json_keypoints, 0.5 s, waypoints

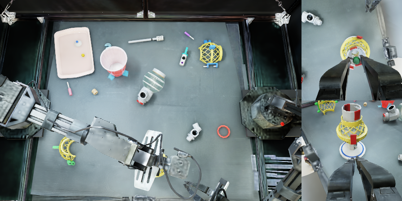R -258 -139 109, 52 78 -34, 83 -56 0, 0. L -190 -41 188, -9 -35 -93, -97 23 1, 12. Camera -207 -15 934, 27 -1 -96, 0 -100 1
{"right": {"points": [-320.5, -232.5, 149.8, -266.1, -133.0, 109.0, -249.5, -144.2, 108.9]}, "left": {"points": [-179.7, 0.4, 300.0, -205.7, -37.6, 188.0, -175.0, -44.9, 187.8]}}

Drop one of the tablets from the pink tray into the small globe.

{"right": {"points": [-320.4, -232.4, 149.8, -266.0, -133.0, 109.0, -249.4, -144.1, 109.0]}, "left": {"points": [-180.6, 2.1, 283.2, -204.3, -36.3, 171.2, -178.0, -42.5, 171.0]}}
